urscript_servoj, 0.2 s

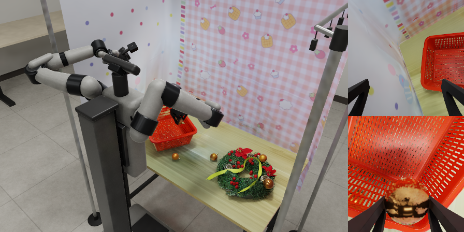R joints -51 32 -69 -125 -11 81 -62, 366 1 152, 5 10 -99, 100 -2 5, 47. L joints -136 109 -103 -142 83 54 7, 274 255 446, 80 3 -60, -29 -86 -43, 89. Camera -653 -834 1085, 63 54 -56, 65 -76 0
servoj([-0.8959, 0.5558, -1.1982, -2.1890, -0.1861, 1.4114, -1.0812]) # right
rq_move(122) # right
servoj([-2.3712, 1.8942, -1.7942, -2.4804, 1.4450, 0.9445, 0.1242]) # left
rq_move(2) # left

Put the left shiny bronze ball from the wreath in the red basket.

servoj([-0.8748, 0.4126, -1.2139, -2.0812, -0.1693, 1.4489, -1.0263]) # right
rq_move(134) # right
